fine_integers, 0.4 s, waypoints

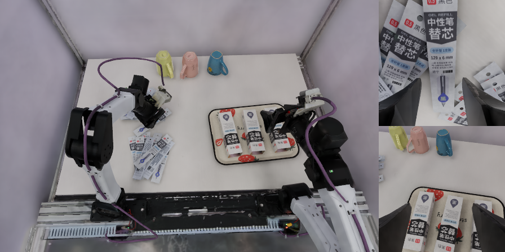R 256 -240 280, 94 30 -16, 29 -95 -8, 83. L 365 211 35, 22 -25 -94, -79 -62 -2, 52. Camera -115 39 907, 46 0 -89, -3 -100 -1
25585,-23955,28048,-22007,-2432,-18568,8280,36494,21109,3488,26749,-13080,4759,5220

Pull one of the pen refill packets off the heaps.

25585,-23952,28073,-21999,-2435,-18577,8280,36439,21046,2205,26722,-13104,4681,5278
